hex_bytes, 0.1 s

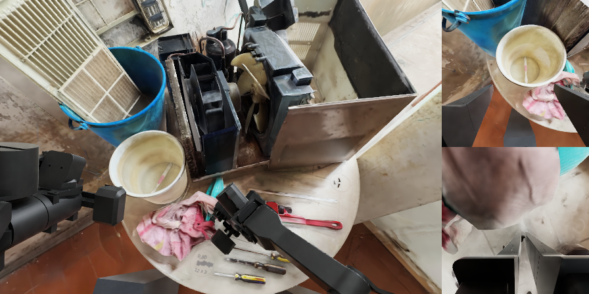R 39 712 106, -21 96 18, 65 0 76, 4. L -253 435 130, 10 84 54, 98 0 -19, 85. Camera 728, 0 89 46, 100 0 0

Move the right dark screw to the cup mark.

80D8037AE7FE8117FFFFF800800800800800800001
